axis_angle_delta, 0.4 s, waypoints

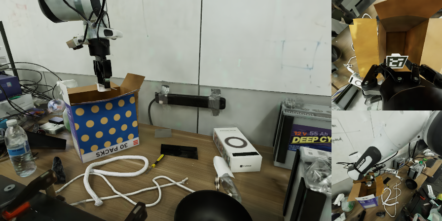R 570 292 268, -8 -5 -100, 49 87 -8, 65. Camera 5 -261 448, 83 42 -36, 45 -89 -3

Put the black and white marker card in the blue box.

position: -0.9 2.0 -14.1; rotation: -0.70 0.09 -0.71 2.6; gripper: 2.5
